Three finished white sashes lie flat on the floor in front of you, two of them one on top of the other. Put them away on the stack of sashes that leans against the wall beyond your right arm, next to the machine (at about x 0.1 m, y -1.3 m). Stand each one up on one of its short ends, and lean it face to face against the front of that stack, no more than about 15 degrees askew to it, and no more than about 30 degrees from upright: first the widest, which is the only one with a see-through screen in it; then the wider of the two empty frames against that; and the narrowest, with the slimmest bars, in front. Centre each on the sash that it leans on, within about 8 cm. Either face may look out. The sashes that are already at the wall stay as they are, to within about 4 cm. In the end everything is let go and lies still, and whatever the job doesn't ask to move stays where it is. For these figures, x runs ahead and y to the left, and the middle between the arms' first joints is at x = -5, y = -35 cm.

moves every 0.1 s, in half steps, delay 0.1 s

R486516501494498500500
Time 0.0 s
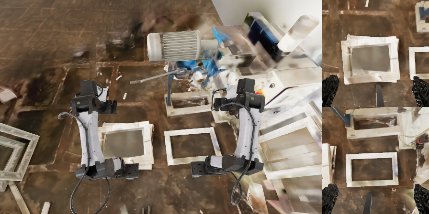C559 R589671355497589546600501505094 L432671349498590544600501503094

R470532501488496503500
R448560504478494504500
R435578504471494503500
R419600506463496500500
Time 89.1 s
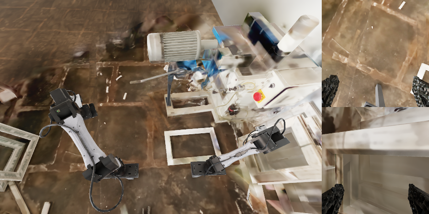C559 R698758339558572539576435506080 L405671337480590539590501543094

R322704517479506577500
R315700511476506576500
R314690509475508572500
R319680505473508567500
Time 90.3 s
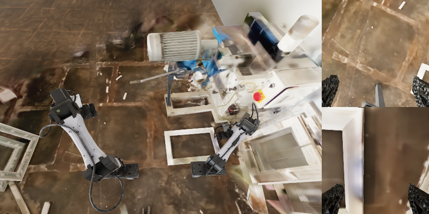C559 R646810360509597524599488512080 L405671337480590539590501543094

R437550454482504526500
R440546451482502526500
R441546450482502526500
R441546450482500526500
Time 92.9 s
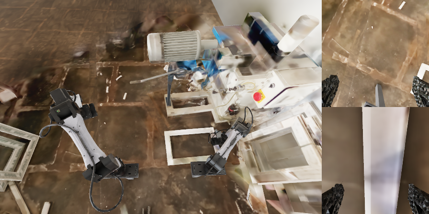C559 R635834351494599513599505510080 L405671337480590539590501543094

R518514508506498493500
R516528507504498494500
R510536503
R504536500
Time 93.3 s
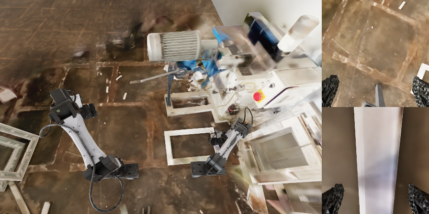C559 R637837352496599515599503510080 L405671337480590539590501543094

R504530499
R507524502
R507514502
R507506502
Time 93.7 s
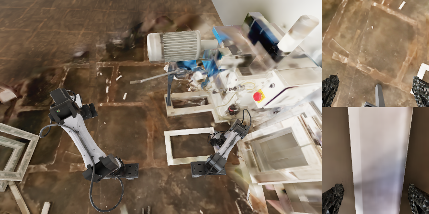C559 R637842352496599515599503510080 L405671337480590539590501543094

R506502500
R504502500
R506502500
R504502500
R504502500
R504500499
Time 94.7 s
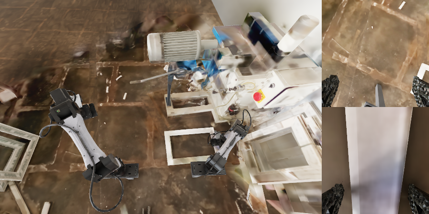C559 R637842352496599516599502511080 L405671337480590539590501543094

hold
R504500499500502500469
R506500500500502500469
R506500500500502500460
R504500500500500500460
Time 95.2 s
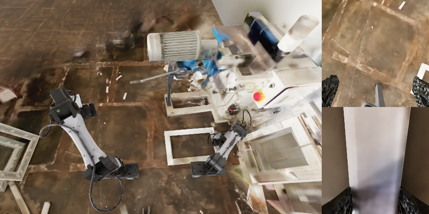C559 R637842352496599516599502511048 L405671337480590539590501543094

R504500500500500500460
R504500500500500500460
R504500500500500500460
R497488497501502504490
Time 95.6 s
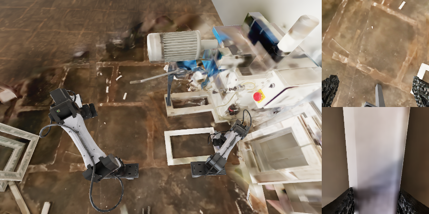C559 R637842352496599516599502511046 L405671337480590539590501543094

R491476493503506507490
R487460484503510514490
R484446476503512518490
R498426473503516518490
R506410478504518516490
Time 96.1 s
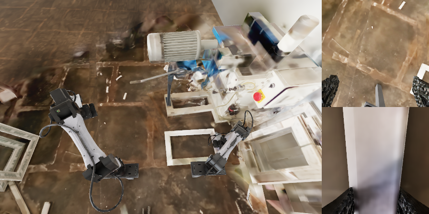C559 R638842347497599516600502507046 L405671337480590539590501543094

R516392476506520515490
R522384480510522515490
R525374471511524513490
R521368461512526515490
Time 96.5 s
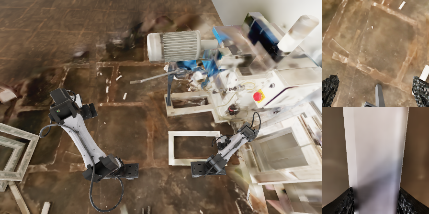C559 R646831338504599513600496498046 L405671337480590539590501543094

R517358450513526510490
R511354442512526508490
R521346449509520501490
R531340460508516493490
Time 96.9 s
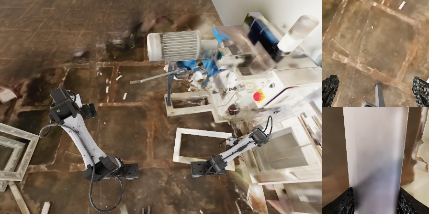C559 R657813326516598512597487482046 L405671337480590539590501543094

R562330495506504478490
R590320520506496467490
R602314535504492462490
R604312534502490461490
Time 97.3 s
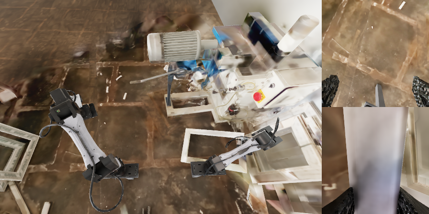C559 R672790321536593509592466480046 L405671337480590539590501543094

R605314525500490461490
R610312517500490461490
R617310512502486461490
R623306511505482457490
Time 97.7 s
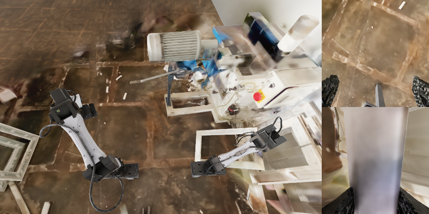C559 R690768323554584507584447487046 L405671337480590539590501543094

R626306508506476455490
R628304507508472450490
R617306507511468446490
R604306508511468442490
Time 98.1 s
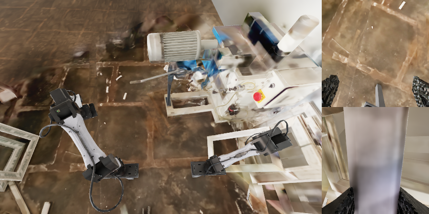C559 R707754318565575508576435496046 L405671337480590539590501543094

R588314515512470437490
R577314521512472433490
R576306528512476428490
R571300528514480426490
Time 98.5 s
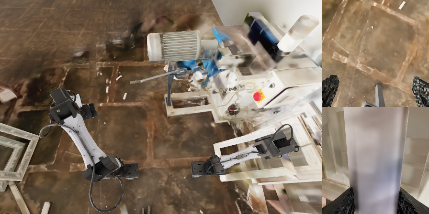C559 R715748314572568514568427506046 L405671337480590539590501543094

R566298525514486428490
R559298524516490431490
R550312523517492440490
R544322524517494446490
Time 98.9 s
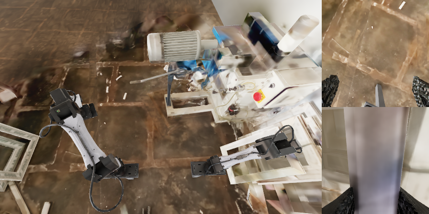C559 R719742314579558518558419509046 L405671337480590539590501543094

R539328521516496448490
R538330519516496448490
R538330519516496448490
R538330519517496450490
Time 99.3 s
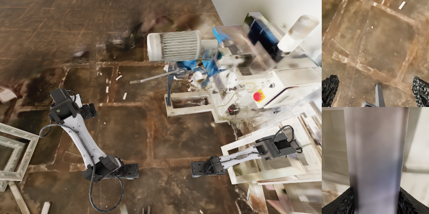C559 R720741314580557519556418509046 L405671337480590539590501543094

R538332519515498451490
R537338518516498453490
R534354516513500456490
R527384515511500463490
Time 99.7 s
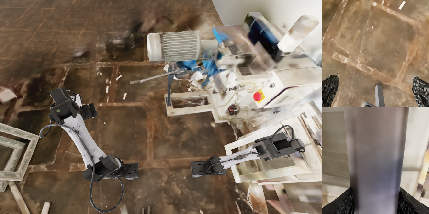C559 R722733315584550521550414508046 L405671337480590539590501543094

R520420512509500473490
R514454507506500483490
R509478505504500490490
R506488504
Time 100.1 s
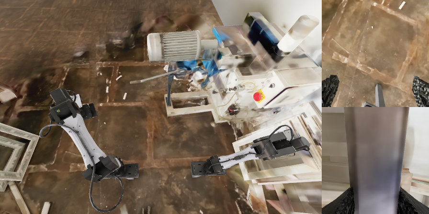C559 R724722316589539523539408505046 L405671337480590539590501543094

R505492502
R504492500
R504494500
R503496501
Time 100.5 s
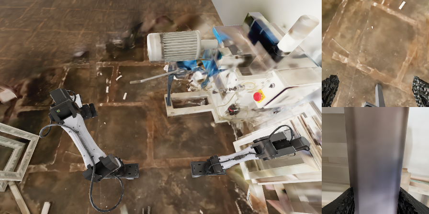C559 R725721316590538523538408504046 L405671337480590539590501543094

hold
hold
R500504500
R500504500
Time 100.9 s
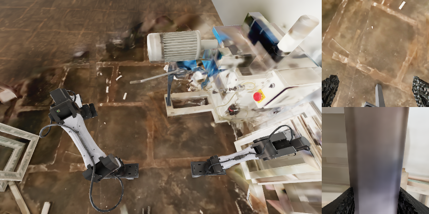C559 R725720316590536523537407504046 L405671337480590539590501543094

R500504500
R500504500
R500504500
R500504500
hold
R504512500499500503490
R511522500500502504490
R519536499498502507490
R526550500498502507490
R532562500498502507490
R532570500498502507490
R528566500498502507490
R527556502
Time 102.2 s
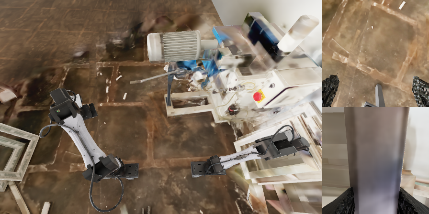C559 R728726317589538523539408504046 L405671337480590539590501543094

R526542500
R526532500
R523526499
R521526498
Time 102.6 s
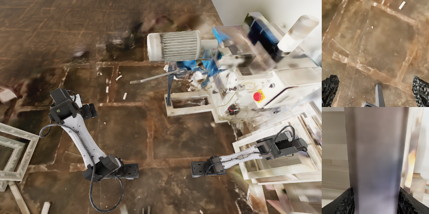C559 R730731317589540523540408504046 L405671337480590539590501543094

R516524498
R514524497
R511524496
R511526496
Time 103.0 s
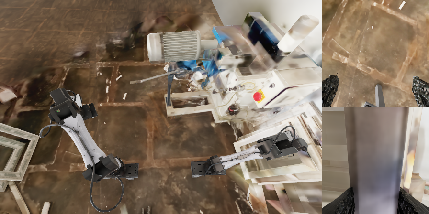C559 R731731318589539523539408504046 L405671337480590539590501543094

R511526496
R507522497
R502516495
R500514496
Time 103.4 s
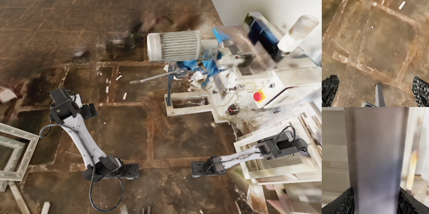C559 R733732318589538523539408504046 L405671337480590539590501543094

R499514496
R499514496
R497512497
R497512497
R497512497
R497512499
R497512499
R497512499
R497512499
R497510499
R496510500
R496510500
R500508500
R506504500
R511502500500500504490
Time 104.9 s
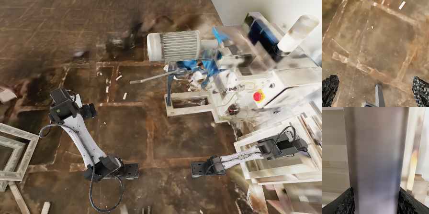C559 R733733318590538523538408504046 L405671337480590539590501543094

R513498501498500507490
R509496501498500507514
R502494499498500505509
R499494498500498504508
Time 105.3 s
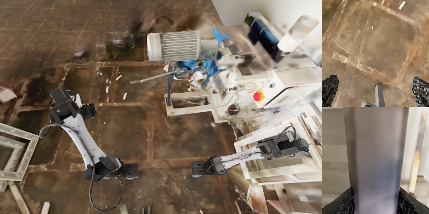C559 R736733318589539523539408503051 L405671337480590539590501543094

R493502498498498507500
R493502498498498505500
R494502496498500505500
R494502496496500506512
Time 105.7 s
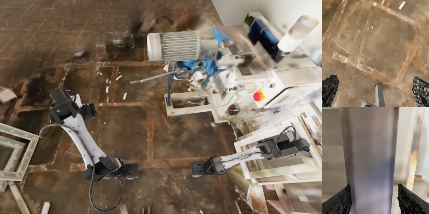C559 R736732318590538523539408503056 L405671337480590539590501543094

R495502498498500505512
R492506497497500508507
R490512496497500508500
R490512496497500508500
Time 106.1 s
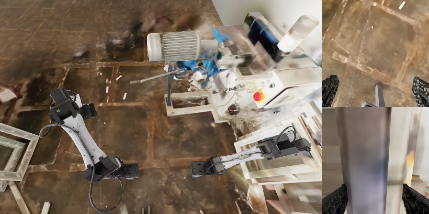C559 R737731318590537523538407503067 L405671337480590539590501543094

R490512496497500508500
R490512497497500508500
R490512497498500505500
R492514497
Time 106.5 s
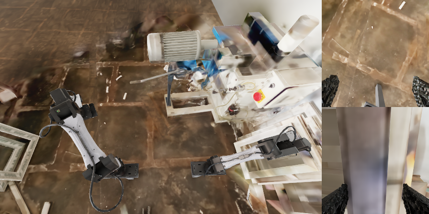C559 R736731318589539523539408503067 L405671337480590539590501543094

R493514498
R493512498
R495512498
R496512500
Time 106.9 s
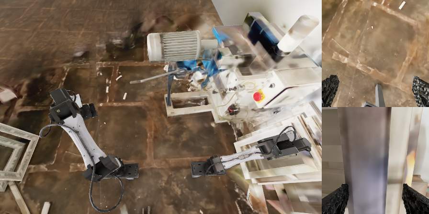C559 R736731318589539523540408503067 L405671337480590539590501543094

R497510499
R497508499
R500506500
R500504500
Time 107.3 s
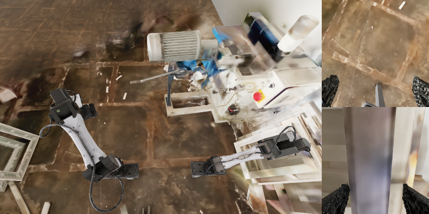C559 R735732318589540523540408504067 L405671337480590539590501543094

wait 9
R491498499
R482494498
R482492498
R492478501
R501468504502500493527
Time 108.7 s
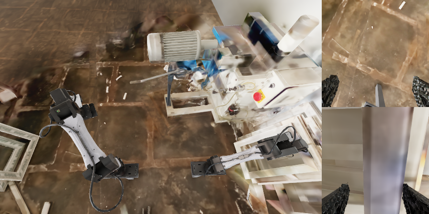C559 R732735317588543522543410504067 L405671337480590539590501543094

R501472504500498496527
R501476504500498496514
R501478504
R501486502
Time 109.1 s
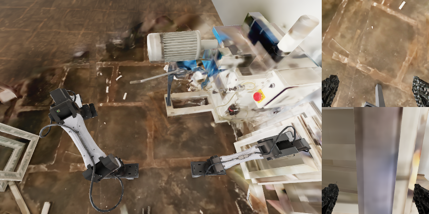C559 R733732317588541522541409504093 L405671337480590539590501543094

hold
hold
R499504503
R489496500
R480486499
